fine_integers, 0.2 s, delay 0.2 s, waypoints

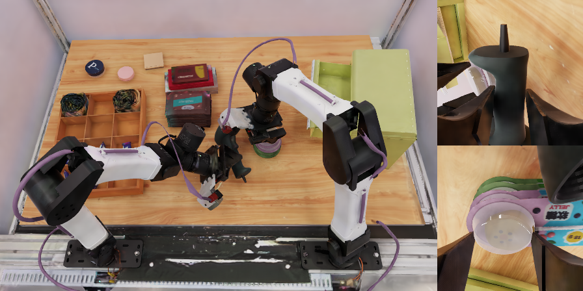R 324 -127 89, -5 17 -98, 93 37 1, 64. L 237 -36 75, 2 -81 -58, -11 58 -81, 35. Camera -187 -27 936, 48 3 -88, 1 -100 -3
32360,-12705,8874,-16764,-24856,-1643,6363,23703,-3551,7494,1722,-27616,14192,3514

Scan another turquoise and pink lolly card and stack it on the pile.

32350,-12995,8329,-16928,-24851,-1354,4980,23694,-3579,7544,1693,-27602,14241,0
